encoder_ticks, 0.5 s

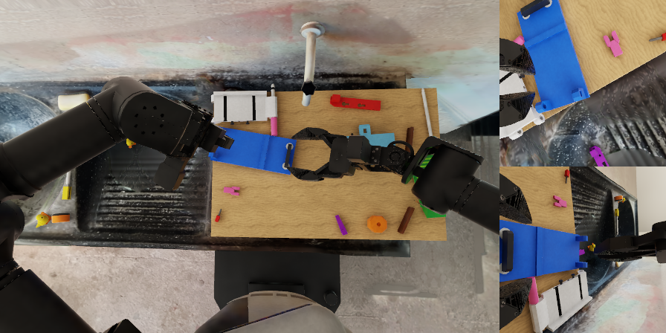R joints 100 -117 -71 -111 -59 -3 24, 410 -41 112, 16 87 -46, 98 -17 2, 73. L joints 62 141 58 -97 -35 -54 -36, 446 134 134, 13 -12 -98, 51 86 -3, 22. Camera 281 -5 890, 12 9 -99, 1 -100 -9
3182,719,1237,787,1382,2010,2325,73,2756,3655,2710,944,1648,1434,1642,22

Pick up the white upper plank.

3182,719,1237,787,1382,2010,2325,74,2754,3635,2720,941,1513,1370,1755,22
